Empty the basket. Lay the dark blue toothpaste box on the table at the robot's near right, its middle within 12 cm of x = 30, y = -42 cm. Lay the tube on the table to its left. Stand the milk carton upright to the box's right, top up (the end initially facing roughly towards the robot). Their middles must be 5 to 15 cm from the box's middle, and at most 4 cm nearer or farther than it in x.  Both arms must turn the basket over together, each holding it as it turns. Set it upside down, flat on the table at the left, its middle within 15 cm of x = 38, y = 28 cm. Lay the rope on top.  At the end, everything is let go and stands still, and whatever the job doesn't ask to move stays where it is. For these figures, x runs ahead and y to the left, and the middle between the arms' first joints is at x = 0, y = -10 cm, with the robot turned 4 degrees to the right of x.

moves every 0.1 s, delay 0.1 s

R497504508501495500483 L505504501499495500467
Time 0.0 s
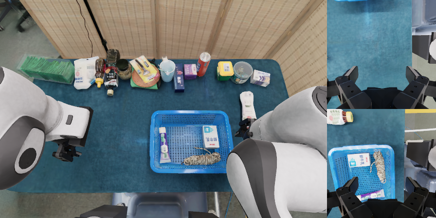C568 R560640270499600497494497400085e552553153 L438638279501600498492498400085e427553162

R494509516501490501483 L510507502499490499467
R490516528502483501485 L518513504498483498469
R486523536501478502500 L526519505497477497485
R488522530500483502500 L522519504496482498500
R487524533499481502500 L523522505496481498500
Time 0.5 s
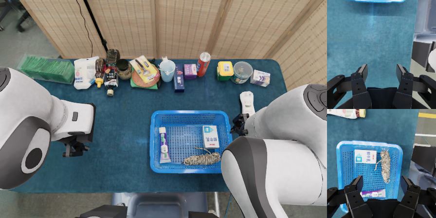C568 R558642276499600502508503400068e554552157 L442640279503600499506498400052e428553163

R487524538499479502500 L524524506495478497500
R490518531499483502500 L519520505496482497500
R488520534499482502500 L520521505496480497500
R487522538500479502500 L521522506496478497500
R489518531500483502500 L517518505497481497500
